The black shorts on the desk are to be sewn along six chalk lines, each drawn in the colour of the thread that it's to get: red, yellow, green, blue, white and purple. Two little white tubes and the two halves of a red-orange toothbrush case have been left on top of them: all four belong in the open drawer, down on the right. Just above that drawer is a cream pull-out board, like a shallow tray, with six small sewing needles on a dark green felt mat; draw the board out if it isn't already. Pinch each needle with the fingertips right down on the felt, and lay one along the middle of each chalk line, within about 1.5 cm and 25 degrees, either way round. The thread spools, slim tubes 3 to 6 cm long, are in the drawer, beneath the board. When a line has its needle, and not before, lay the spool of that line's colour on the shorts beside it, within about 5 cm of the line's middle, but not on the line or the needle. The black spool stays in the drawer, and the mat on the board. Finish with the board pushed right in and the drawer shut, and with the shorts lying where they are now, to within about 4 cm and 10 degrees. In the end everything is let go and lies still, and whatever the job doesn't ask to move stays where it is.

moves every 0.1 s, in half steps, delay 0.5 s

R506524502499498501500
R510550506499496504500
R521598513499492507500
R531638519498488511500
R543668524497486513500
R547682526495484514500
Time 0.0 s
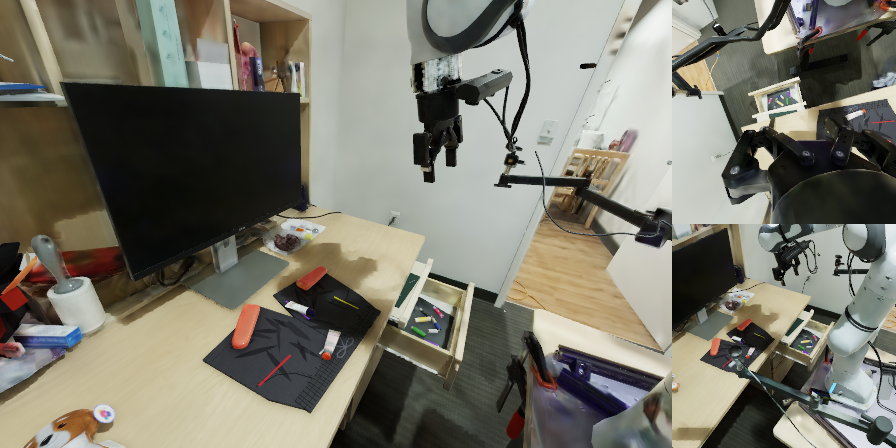C527 R559541388528596502430522432087e610444295

R547688526497484516500
R544688526497484516500
R543688524497484516500
R541688526497484516500
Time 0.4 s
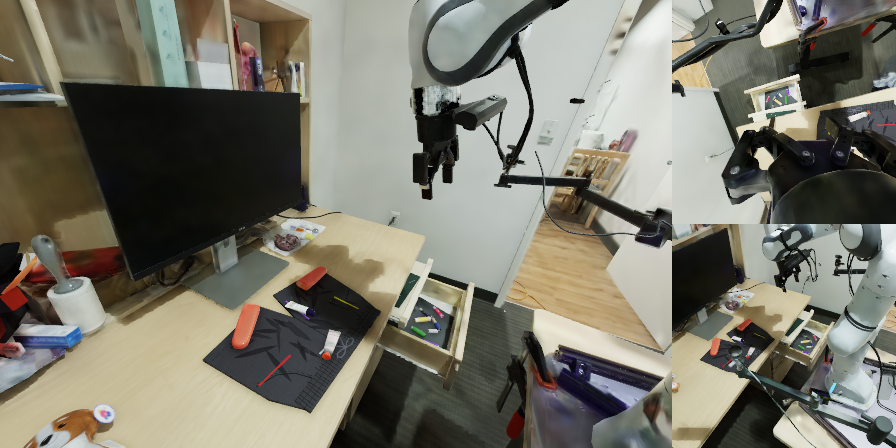C527 R562557390524597502432519429087e607444299

R540688527497484516500
R542690532497484516500
R542692532497484516500
R539692535498484514500
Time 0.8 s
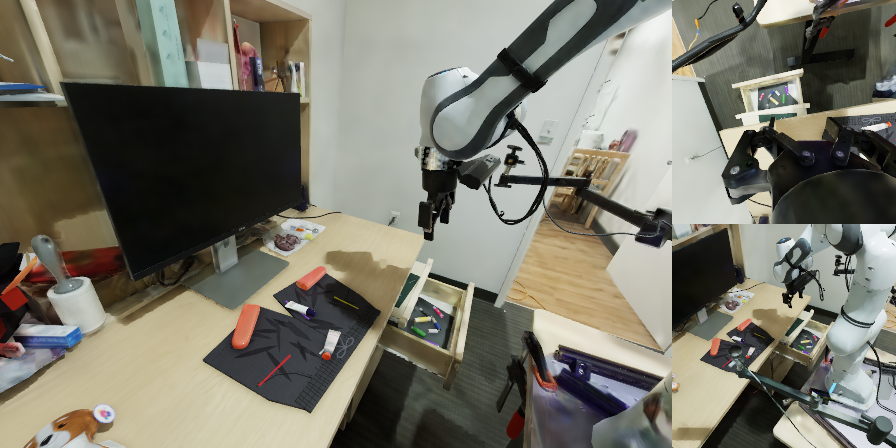C527 R568581393518598502436514425087e601447308

R533688538498484514500
R526684540497484516500
R512672538498488514500
R502662537501492511500
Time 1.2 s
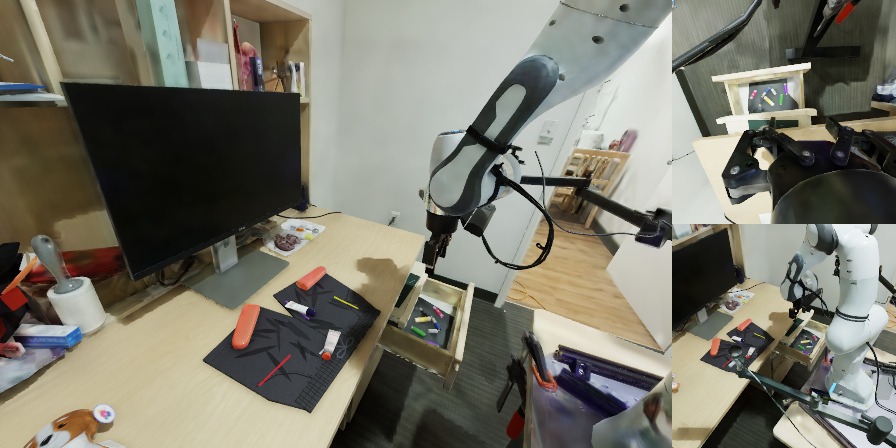C527 R574608396510599501440507420087e592455325

R492630530503494508500
R483604525503494505500
R483564519503496505500
R486532519503498505500
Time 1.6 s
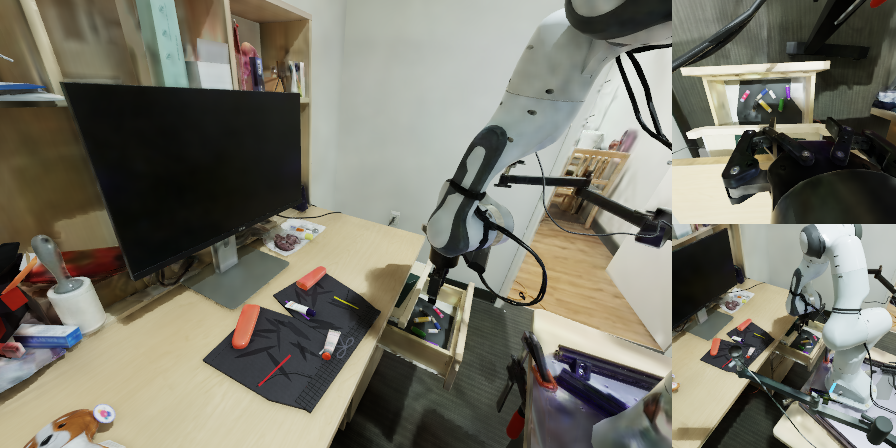C527 R581638399504600499447501415087e590474348

R493510517
R495498514
R476498524506498511500
R454500534512498519500
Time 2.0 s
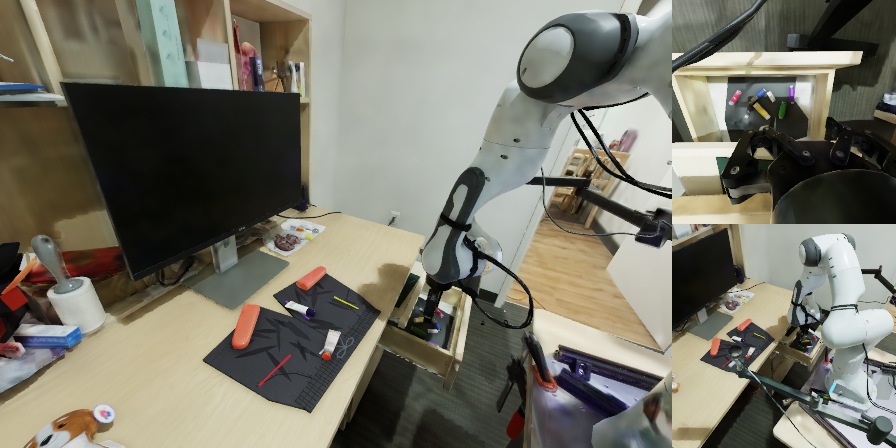C527 R581654400502600498448500414087e591487358

R433502545519498530500
R425506548524500540500
R439506542524500543500
R447504539524500543500
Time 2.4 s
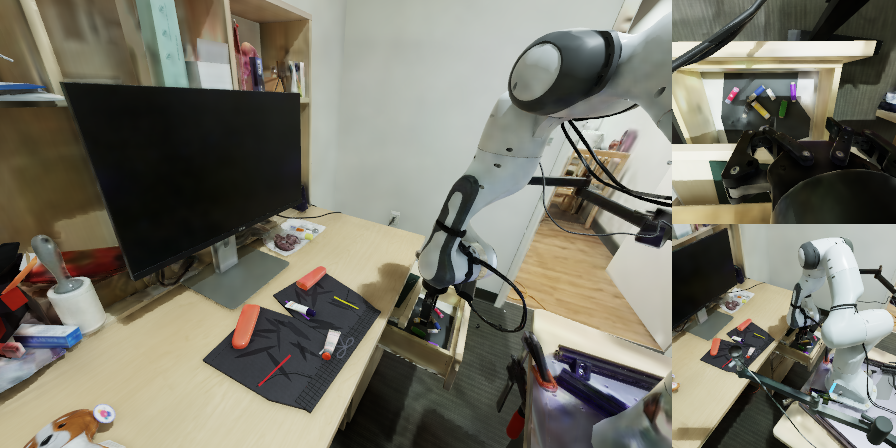C527 R580657402501600499449500414087e591491360

R462504531519500530500
R474502523512500519500
R480500517508498509500
R478496513506498505500
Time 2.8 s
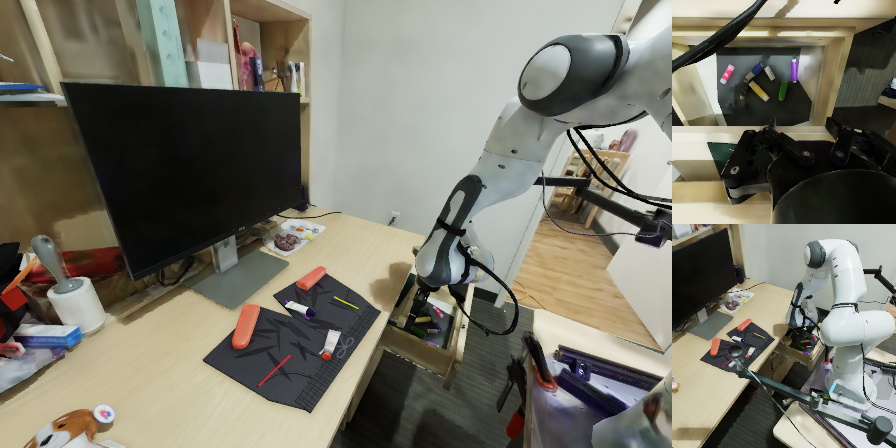C527 R570656408485598509449500414087e600495363

R477494511504498504500
R479496511504498504500
R483496507
R490498505
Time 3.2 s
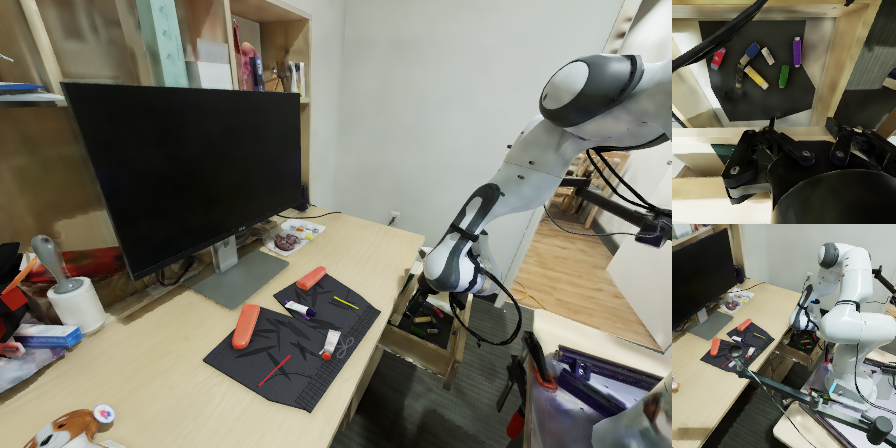C527 R568657410474595515448499414087e612500366

hold
hold
hold
hold
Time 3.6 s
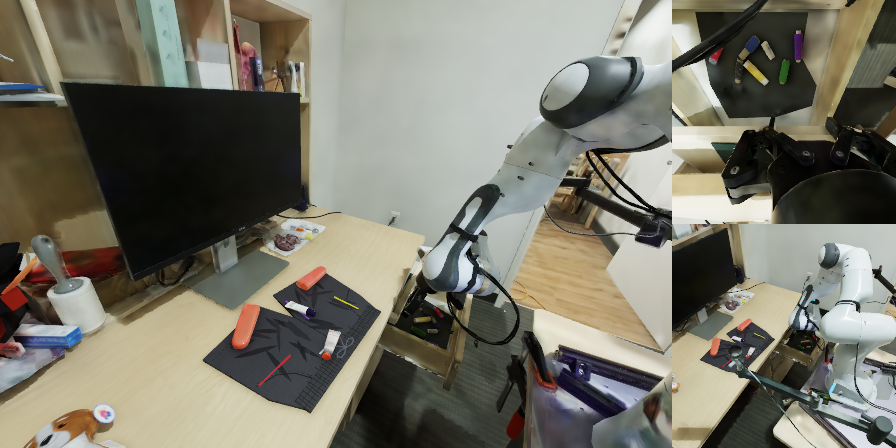C527 R566657411472595516449500414087e612501367

hold
hold
hold
hold
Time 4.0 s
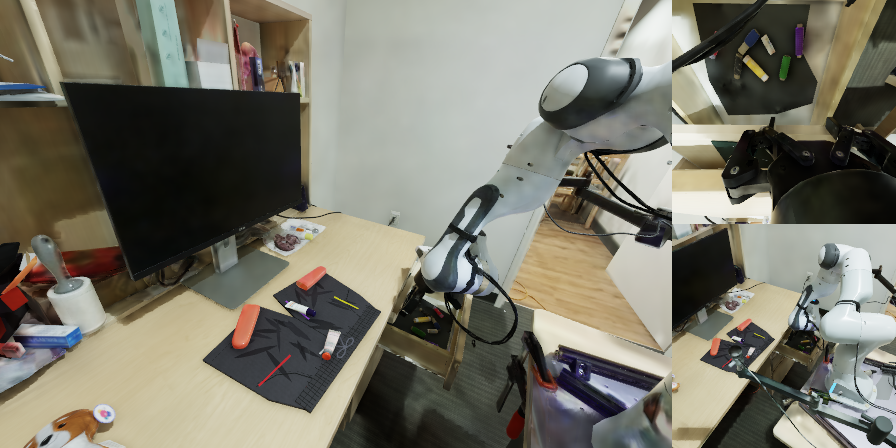C527 R565657412472594517450500414087e612501367

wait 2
R512478492
R523454486
R527430479
R534408468
R529408461493510493500
R524414457487518491500
R505402446475536486500
R489388440466550481500
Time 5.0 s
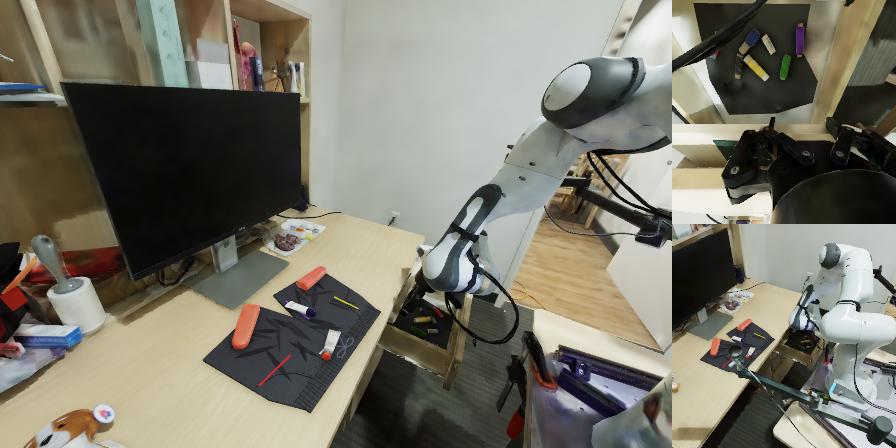C527 R565655412471594517449500414087e614500366

R459372437456560477476
R435360437453566474476
R401366449459582477480
R372378461466598478490
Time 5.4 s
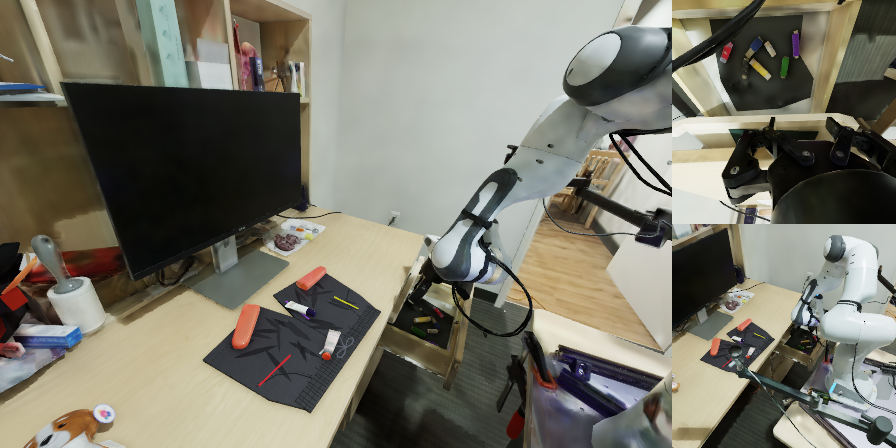C527 R568644410472595517442497419087e613488361

R346412478479602481500
R331444492485600484500
R323470503491592486500
R321486512492588488500
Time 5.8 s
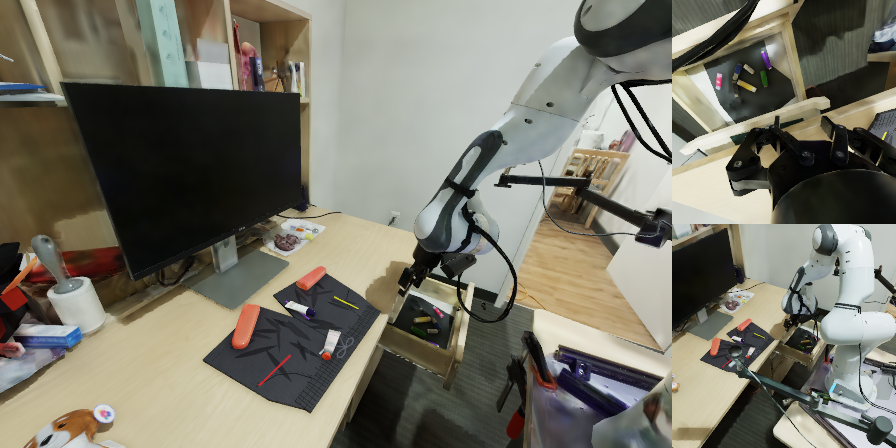C527 R560632404483598503422488439068e600475351

R320498519494584489500
R317504525497582489500
R333508525498576490500
R348508523498572490500
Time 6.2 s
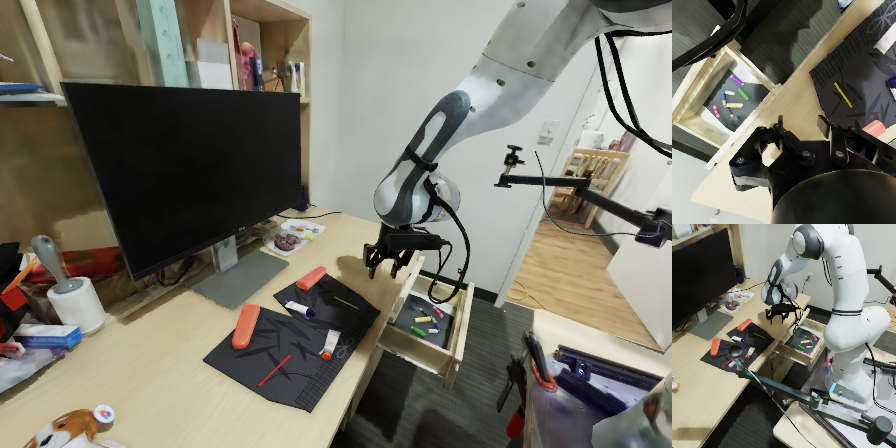C527 R532617400492600499401492489063e579468336

R379512518498556493500
R406516515497542495500
R433528512497526497500
R450538509497516497500
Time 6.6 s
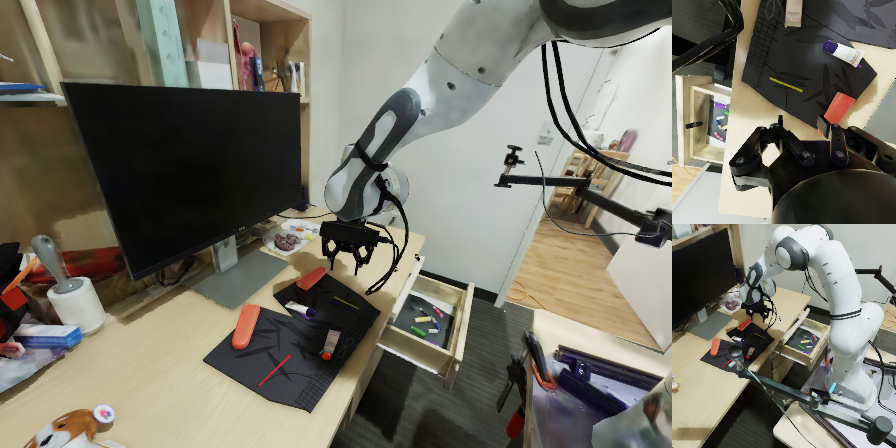C527 R509616402496600500403496525063e566474332

R466530502496508499500
R477518496496504499500
R483504493
R487494491
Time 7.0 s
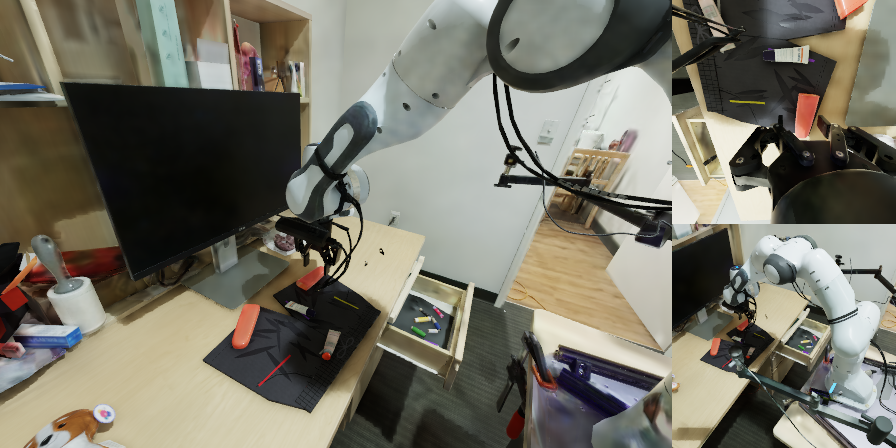C527 R492618404499600502414499550063e556484331

R489488488
R491488486
R492490488
R495494490
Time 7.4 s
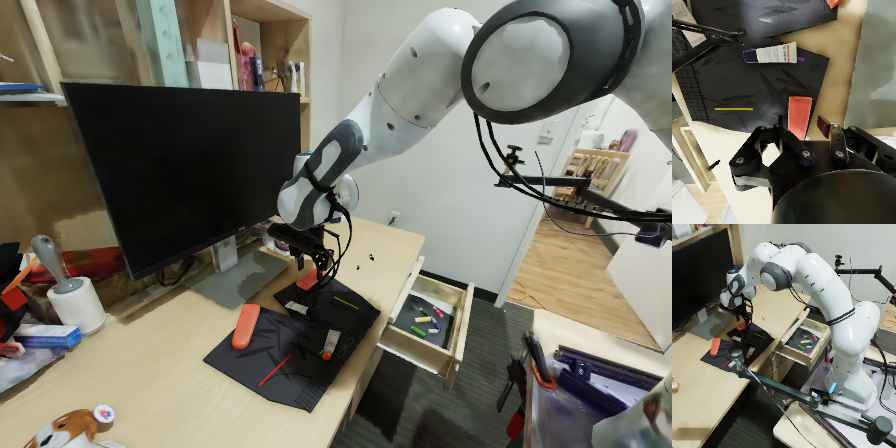C527 R488623406500600502416499554063e552490332

R498498493
hold
hold
R504500501
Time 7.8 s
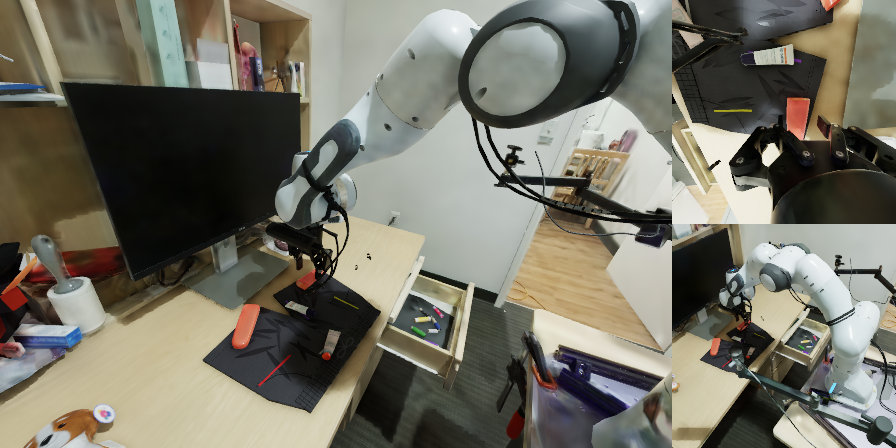C527 R487623406500600501416500555063e552491332

hold
hold
hold
hold
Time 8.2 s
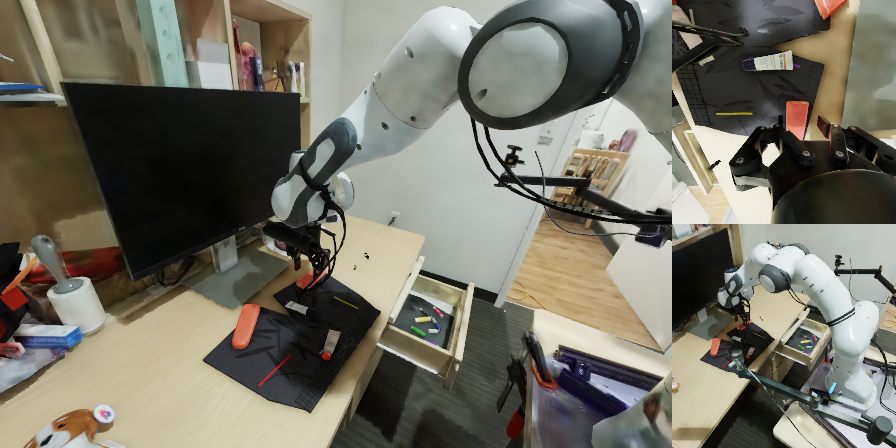C527 R486622405500600500417500555063e551491331

R504522498
R506546500
R506552500
R501550501
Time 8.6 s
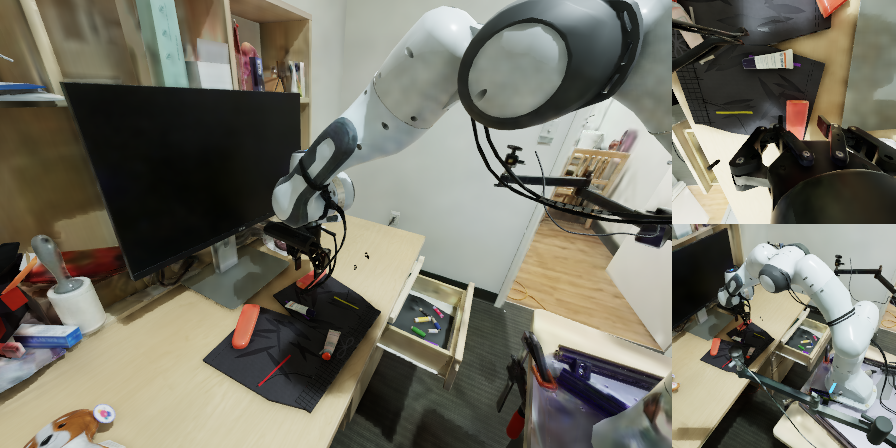C527 R486622405500600500416500555063e551491331

R495534506
R488518508
R484508509503502505460
R484504509503502505460
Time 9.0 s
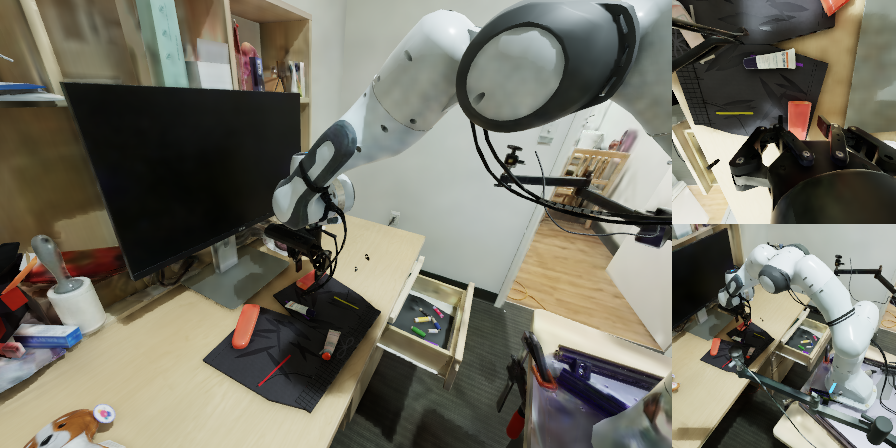C527 R488625404502600499416502554063e551492331

R484504509502502504460
R485504508502500504460
R489480506502502504460
R496456504500502503460
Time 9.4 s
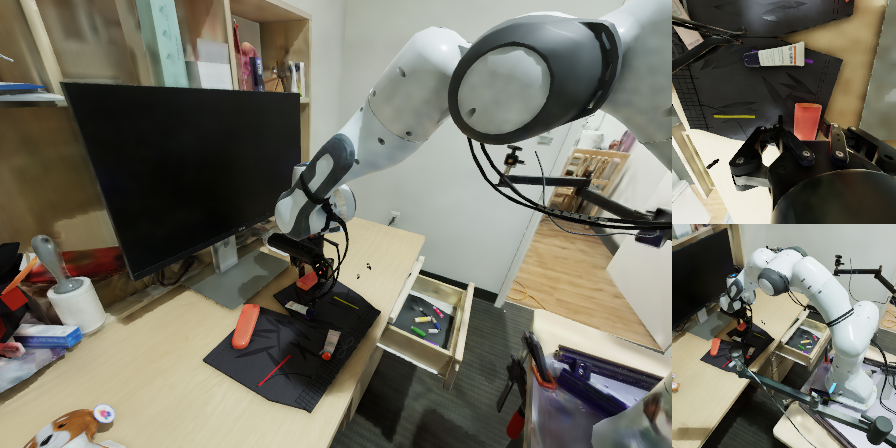C527 R489629404502600499416503554059e550494332

R519440503501500501460
R541428499
R566436492499488499490
R586448488498478496490
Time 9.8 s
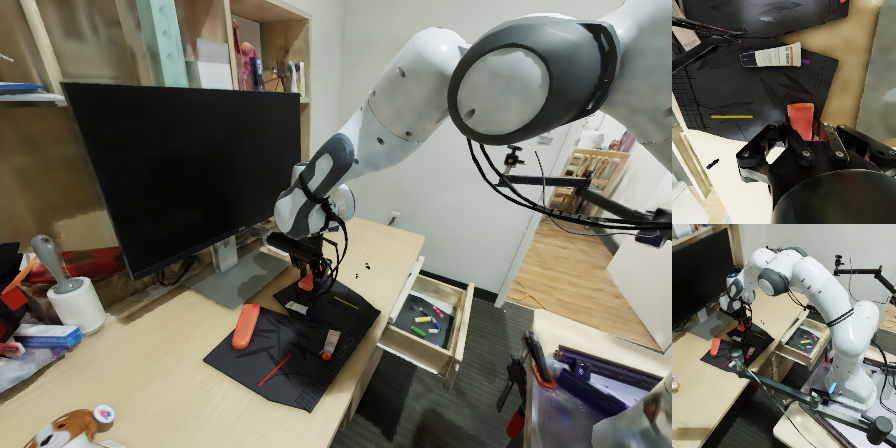C527 R488629404501600499416501554040e550494332

R625460486500468494490
R655468485500462494490
R685470482500456494490
R701466478500452494490
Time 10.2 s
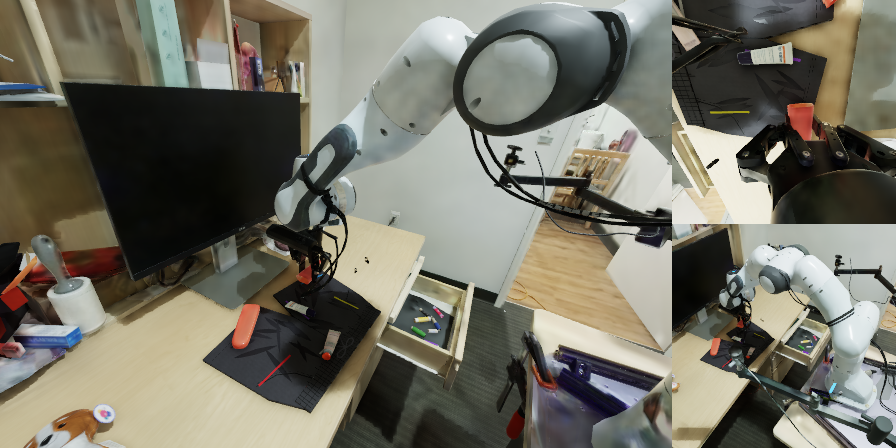C527 R488624407499600501416499555040e552491332

R708462474498450496490
R706458469498448496490
R703458467500448497490
R699458466500446497490
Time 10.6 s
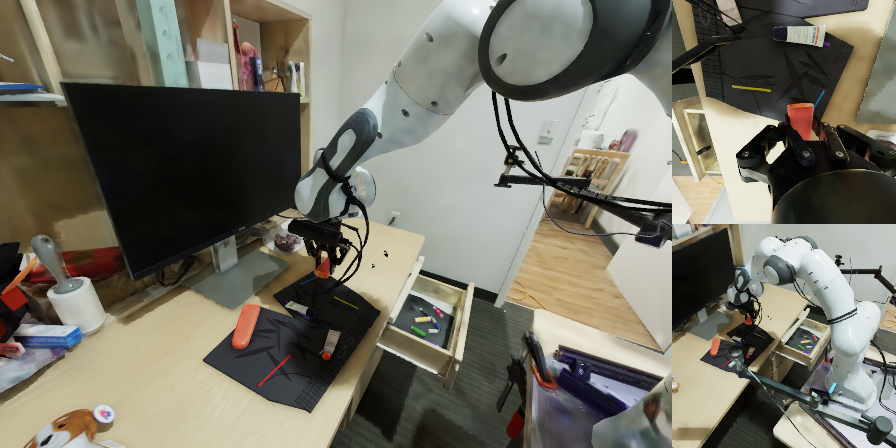C527 R505620409500600500408500540040e559482333

R696460466499446499490
R692460467499446499490
R691466472499446499490
R688472475500444497490
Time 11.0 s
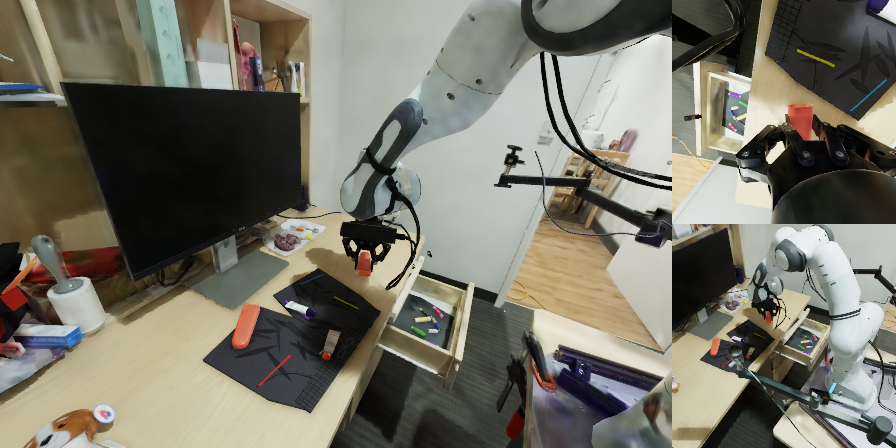C527 R532619410503600500402502520040e569473335

R679500482500438497490
R668526491500432497490
R639570506500434497490
R613606517501438499490
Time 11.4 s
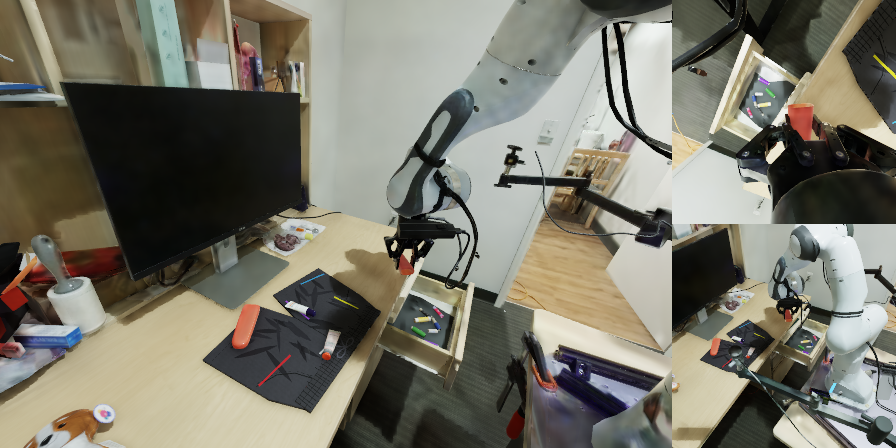C527 R565615410504600500400504491040e584465336

R575642530500442500490
R548668543501444501490
R529680555501446501490
R521686561503448500490
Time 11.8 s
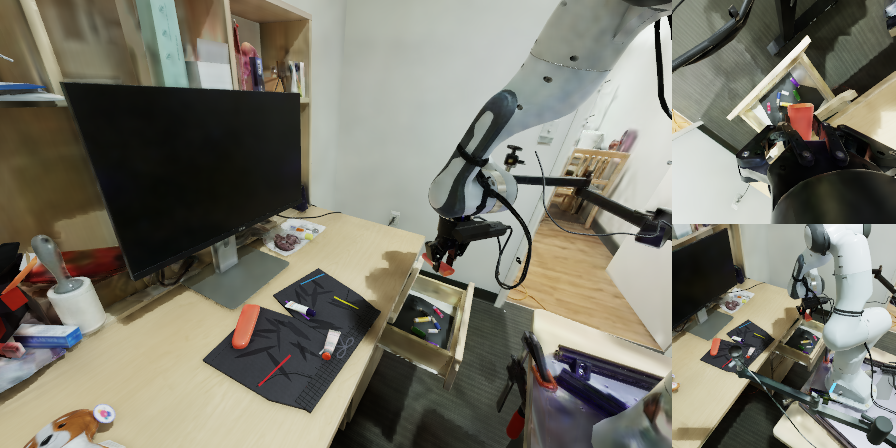C527 R589617411505600501406505465040e594463339

R511684569504442501490
R503678575504438501490
R475646588516450515490
R456618598526464528490
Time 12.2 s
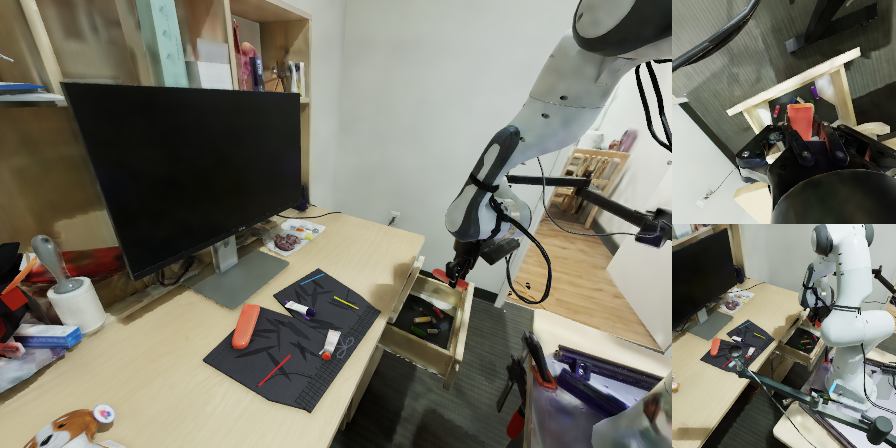C527 R602634414504600502420505441040e602475352

R431572602534478541490
R420538602537486546490
R422514591537492546490
R424504580534494543490
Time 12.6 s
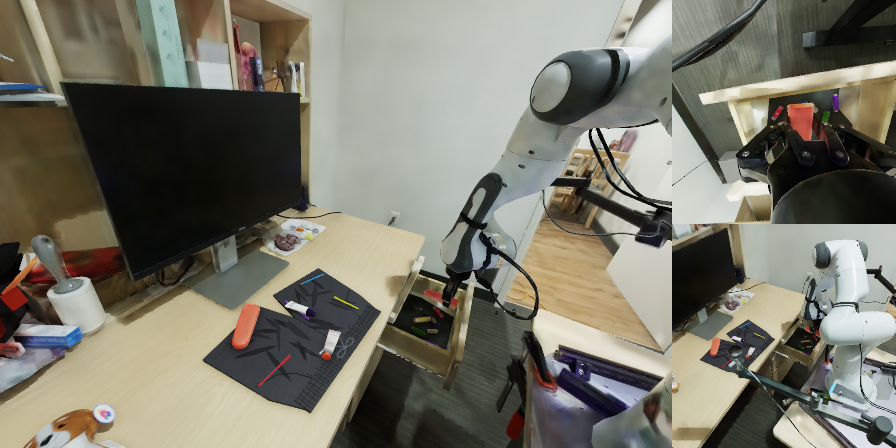C527 R604659421502600504439505421040e607497365

R438520557524494530490
R447538541517496517490
R462556525509496508490
R467566513504496501490
